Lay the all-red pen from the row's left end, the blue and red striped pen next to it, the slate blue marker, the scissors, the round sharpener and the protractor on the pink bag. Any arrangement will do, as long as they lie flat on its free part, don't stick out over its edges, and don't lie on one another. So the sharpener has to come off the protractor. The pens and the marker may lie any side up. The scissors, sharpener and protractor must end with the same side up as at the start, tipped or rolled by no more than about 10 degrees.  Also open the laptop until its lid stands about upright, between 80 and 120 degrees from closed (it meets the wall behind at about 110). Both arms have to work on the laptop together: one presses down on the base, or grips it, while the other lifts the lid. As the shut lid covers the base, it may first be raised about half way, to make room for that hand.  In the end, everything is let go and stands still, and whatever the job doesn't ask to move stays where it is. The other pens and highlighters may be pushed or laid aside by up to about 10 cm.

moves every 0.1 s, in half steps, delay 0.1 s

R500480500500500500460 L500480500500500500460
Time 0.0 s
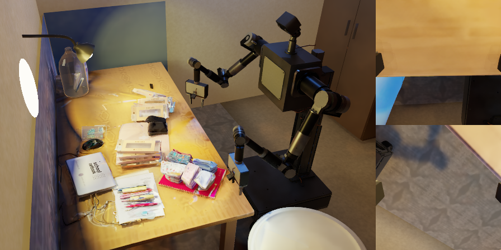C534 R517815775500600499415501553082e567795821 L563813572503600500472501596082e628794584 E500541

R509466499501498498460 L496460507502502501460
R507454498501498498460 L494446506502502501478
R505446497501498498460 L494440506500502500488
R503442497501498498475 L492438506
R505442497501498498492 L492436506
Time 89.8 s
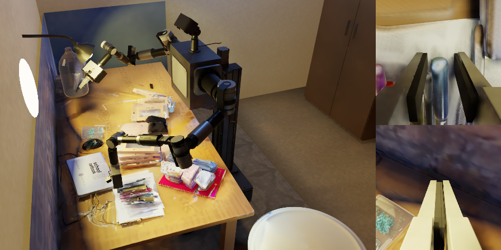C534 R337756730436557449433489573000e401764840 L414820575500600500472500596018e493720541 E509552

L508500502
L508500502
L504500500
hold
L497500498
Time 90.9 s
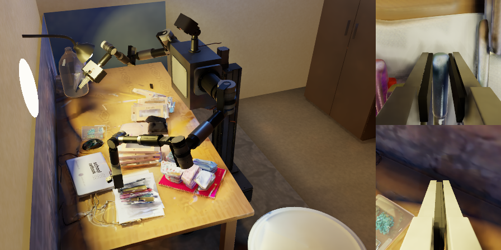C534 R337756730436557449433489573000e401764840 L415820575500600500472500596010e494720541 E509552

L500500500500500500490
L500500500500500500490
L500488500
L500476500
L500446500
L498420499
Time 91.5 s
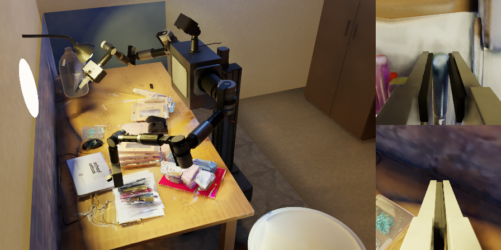C534 R337756730436557449433489573000e401764840 L416817575500600500472500596010e494718541 E509552

L494406499
L496398500
L493398512
L488404523
L484416535
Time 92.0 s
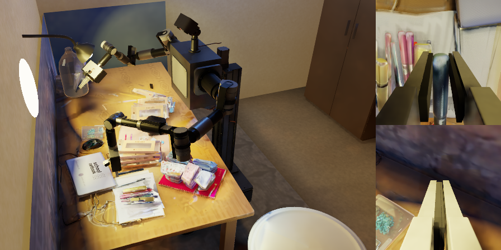C534 R337756730436557449433489573000e401764840 L415792576500600500472500596010e495707540 E509552

L481426547
L488460528
L496490507
hold
hold
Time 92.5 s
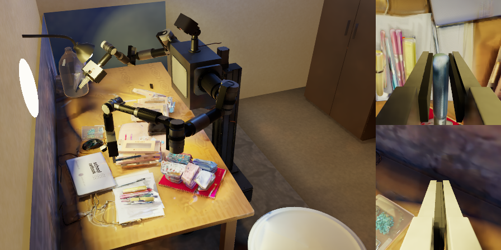C534 R337756730436557449433489573000e401764840 L412779584499600500473500596010e489700545 E509552

hold
L497500510500504500490e492500505
L488500535500518500490e478500517
L481498568498534499490e459498534
L474496601497550501490e441498551
L473498631499562502490e430500565
L477500654498572499490e424500580
L486500674498578499490e419502596
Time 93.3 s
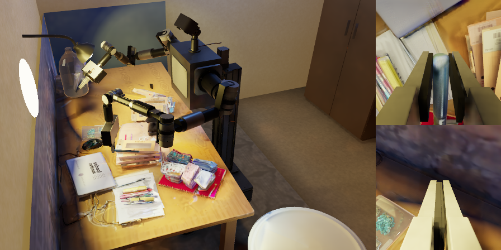C534 R337756730436557449432489573000e401764840 L408779608499600499516501599010e479700556 E509552

L498502688500582500490e423504605
L513504692500586500490e430506612
L527504691498586499490e438508619
L541504684499580497490e447510620
L549504667501574498490e460510609
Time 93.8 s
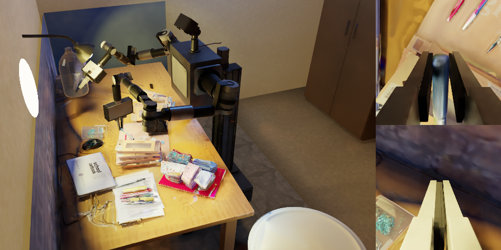C534 R337756730436557449432489573000e401764840 L411779658499600499582502558010e460701584 E509552

L551506648501566498490e471508599
L550506619501554498490e480508584
L539502587503540499490e487506560
L526500550501522498490e494504536
L509500520500508500490e498502515
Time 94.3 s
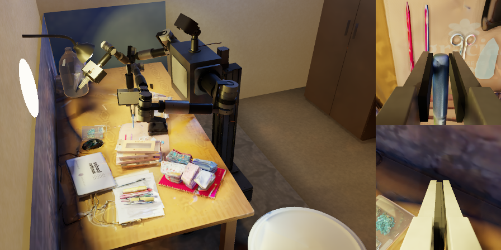C534 R337756730436557449432489573000e401764840 L423780689500600500599500510010e454703606 E509552

L501502505
hold
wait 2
L493548500500498500490e498526503
L487660499e497588510
L502740497e501630514
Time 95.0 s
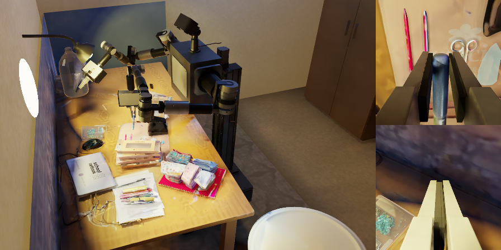C534 R337756730436557449432489573000e401764840 L421790691499600501600501509011e453707608 E509552

L521702496e505610515
L518586497e505548508
L507516500
hold
hold
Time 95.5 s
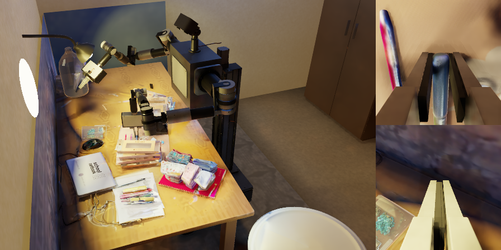C534 R337756730436557449432489573000e401764840 L424821691500600501600500509011e454725610 E509552

hold
L500500500500502500514
L501502498500504500512
L500486500
L500470500
L500446500
L500426500
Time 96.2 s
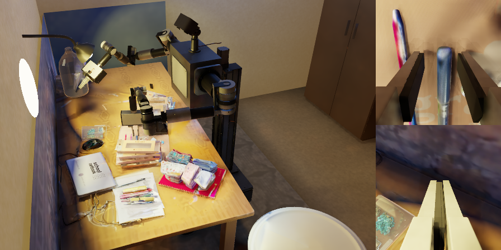C534 R337756730436557449432489573000e401764840 L423816691500600501600500508023e453722609 E509552

L496408500500500500517
L497398501500500500517
L496396502e500454496
L496396502e502452497
L501396491
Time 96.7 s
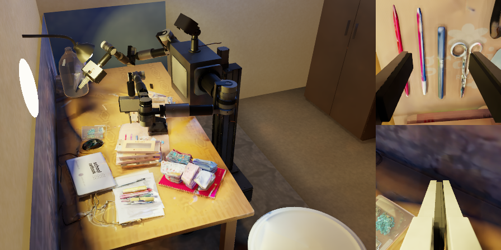C534 R337756730436557449432489573000e401764840 L423791690500600500600500508040e453710607 E509552

L503396479
L508400463
L512406453
L506446471
L498486492
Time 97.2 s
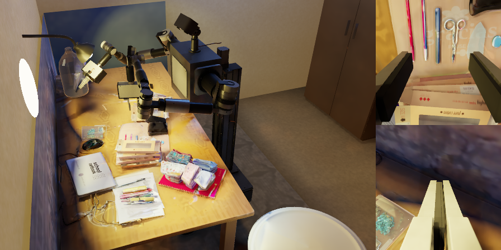C534 R337756730436557449432489573000e401764840 L425765683500600500600500509040e455697600 E509552

hold
hold
L492504490501500503500e503498490
L472512462502494508500e511492462
L449520422505488515500e526484427
L433528383506484520500e543478393
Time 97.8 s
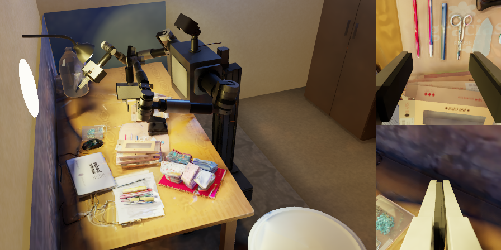C534 R337756730436557449433489573000e401764840 L421767677496600502599504511040e458695592 E509552

L432534352506482525500e560476373
L447538335509480524500e580478362
L468540327511480521500e598482360
L489538335515482518500e612488367
L514538355519484516500e618496380
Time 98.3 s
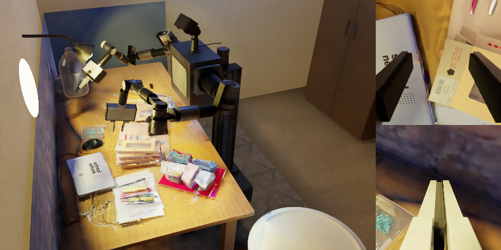C534 R337756730436557449433489573000e401764840 L407776639473596510593523528040e476690560 E509552

L532532384520486514500e616502399
L538526413517490510500e603506422
L534518443515492506500e580508448
L521510468510496503500e548506470
L508504486e519502488
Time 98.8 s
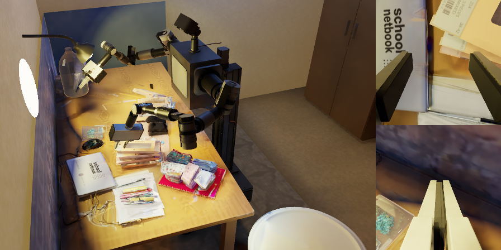C534 R337756730436557449433489573000e401764840 L414783615462590521587527542040e502690538 E509552

L501500494
hold
L502502501
hold
hold
hold
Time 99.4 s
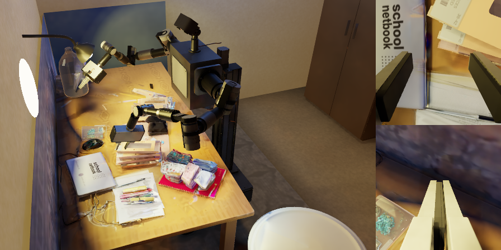C534 R337756729436557449432489573000e400764840 L415783614462590522587527542040e504691537 E509552

L499504497497498501500e500502500
L498516487495498501500e496508500
L498532476491498499500e493518500
L497546463484494500500e488528500
L494554456480494502500e485534502
L496560453477494503500e485540502
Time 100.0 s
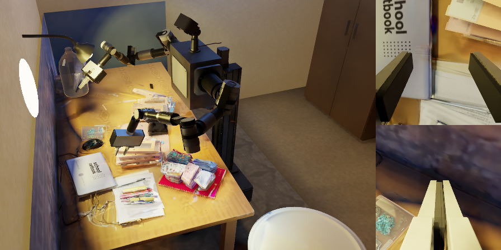C534 R337756729436557449432489573000e400764840 L414790607460591512585532542040e503695537 E509552

L494564448476492504500e483548501
L492564448475492506500e485552502
L492560451475494511500e484554504
L490554459476494513500e488556504
L491548464477494514500e487560506
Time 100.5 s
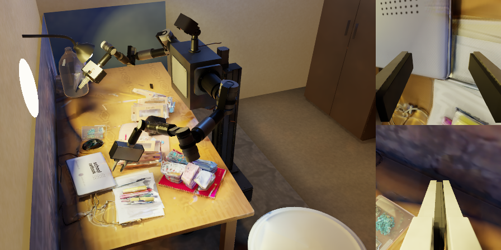C534 R337756729436557449432489573000e400764840 L410805593452587487578549538040e499707538 E509552

L491542476481496516500e490558508
L491534483484496518500e492556509
L492526493486498520500e495554509
L497520498489498519500e495548509
L498516503491498518500e498542508
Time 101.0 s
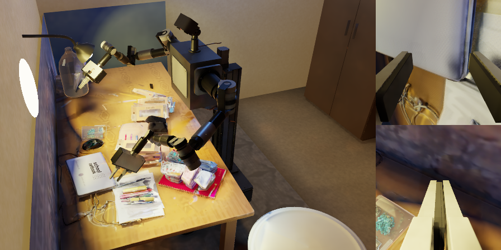C534 R337756730436557449432489573000e400764840 L407813587438573471566569531040e496722540 E509552

L499512506493500515500e498536508
L499508509497500510500e500526504
L501506505499500506500e501514503
L501504503e500506500
hold
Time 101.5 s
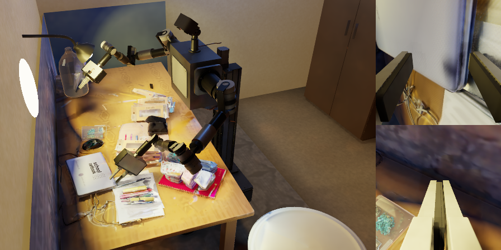C534 R337756729436557449432489573000e400764840 L406815588431564467558577529040e496729541 E509552

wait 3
L499500502
L496500500
L496500500
L497500498
L497500498
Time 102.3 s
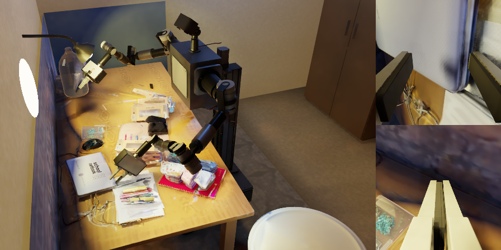C534 R337756729436557449432489573000e400764840 L406815588431564467557577528040e496729541 E509552

L497500498e511516497
L497500498e511520497
L497500498
L494500499
L495500497
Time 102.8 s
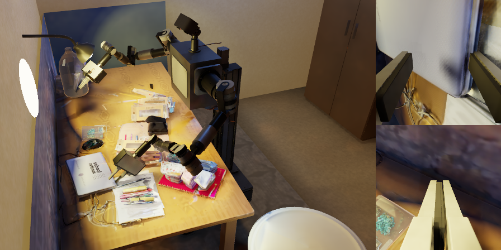C534 R337756730436557449432489573000e401764840 L404815588431564467557577528040e497732541 E509552

L497500498
L497500498e508516498
L497500498e510518499
L497502498
L494500499
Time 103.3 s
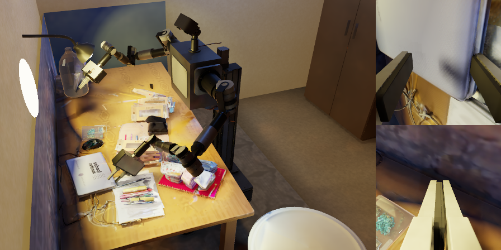C534 R337756730436557449432489573000e401764840 L404815587431564467557577529040e498733541 E509552

L496500500
L497500498
L500500500
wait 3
L498496499
L498492499
L498490499
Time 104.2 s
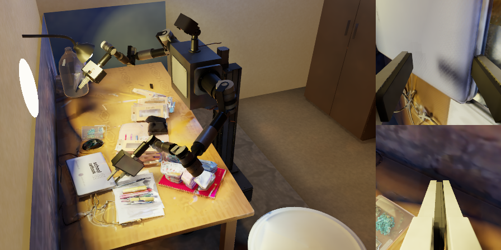C534 R337756730436557449432489573000e401764840 L403815587431565467558576529040e498733541 E509552

L498486499
L498476499
L498468499e511500493
L496464500e513502494
L497466501
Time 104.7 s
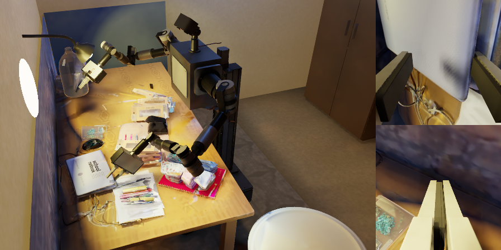C534 R337756729436557449432489573000e400764840 L403810586431565467558576528040e499732540 E509552

L499490502
L499514502
L498524499
L497524498e508528502
L491516495e508524502
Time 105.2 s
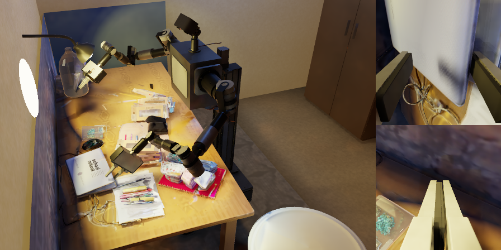C534 R337756729436557449432489573000e400764840 L402810586431564467557577528040e500733540 E509552

L488508493
L491492495
L494480499
L497468501
L498460499e509494494
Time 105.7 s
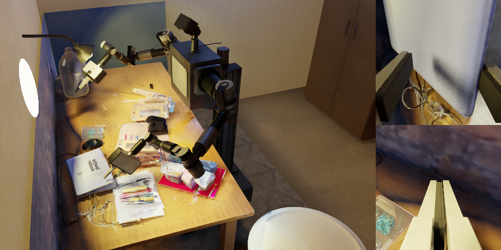C534 R337756729436557449432489573000e400764840 L400809585431565467558576529040e501733540 E509552

L492446498503500495500e507482492
L488438497506500490500
L477432491507500488500
L475432487508500486500
L471434487507500488500
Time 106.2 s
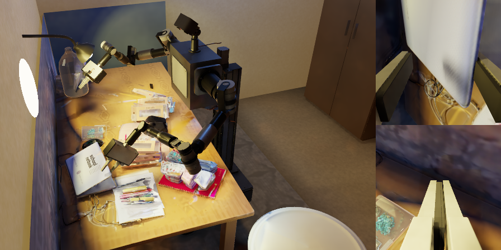C534 R337756729436557449432489573000e400764840 L398795584438573470566569532040e500725538 E509552

L467438485506500487500
L464440483507500485500e480460509
L459442482508500486500e478464513
L473466491506500494500
L491486499
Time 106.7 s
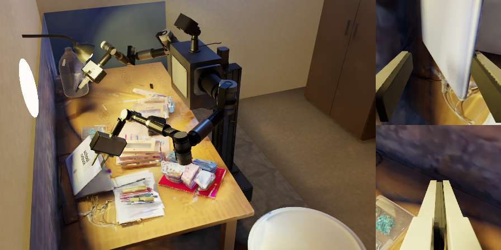C534 R337756729436557449432489573000e400764840 L390781579449582475574557536040e496713540 E509552

hold
hold
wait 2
L521500512e505498496
L565500539502502497500e519498488
L596498553503504495500e529498483
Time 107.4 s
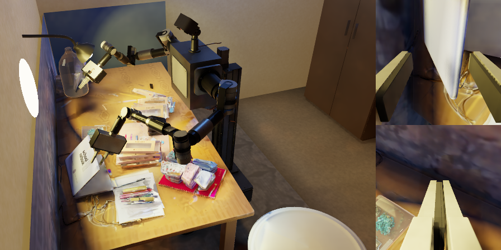C534 R337756730436557449432489573000e400764840 L392780582448582476574557535040e496712539 E509552

L580498541e525498485
L535498516e511498493
L508500502
hold
hold
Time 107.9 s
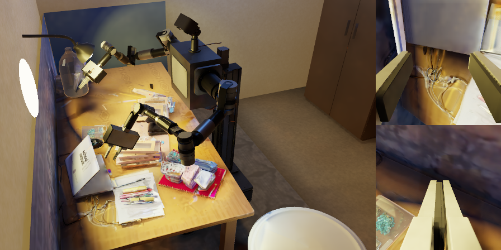C534 R337756730436557449432489573000e401764840 L405779589449583478576555535040e500712537 E509552

hold
L497506498e499500502
L487520490498496503500e493504503
L479536480493492508500e490510505
L477552477491492511500e486514508
L475564476489494514500e485516510
L477572477488496516500e481518512
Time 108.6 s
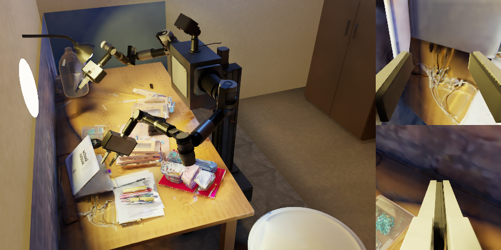C534 R337756730436557449432489573000e401764840 L400787584444577471569563536040e498713538 E509552

L483576485491498515500e480520514
L488576493492502514500e480522514
L495574501493506512500e483522513
L502566504495506509500e486520512
L504550505497506505500e490514508
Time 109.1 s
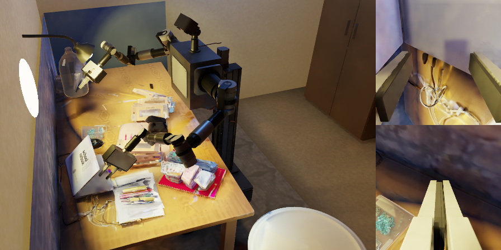C534 R337756730436557449432489573000e401764840 L396805582433566466558575531040e493718541 E509552

L504530505e494508506
L503512502e496504502
hold
hold
hold
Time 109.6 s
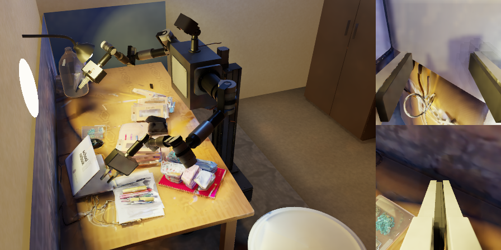C534 R337756730436557449432489573000e400764839 L396811583431565467558576529040e492720542 E509552

hold
R500506484498500499500e495502490
R499522439493498496500e488510462
R502542384490496494500e480518429
R514562333487492495500e475522401
R536574295484488495500e477522379
R562582274488484497500e481518363
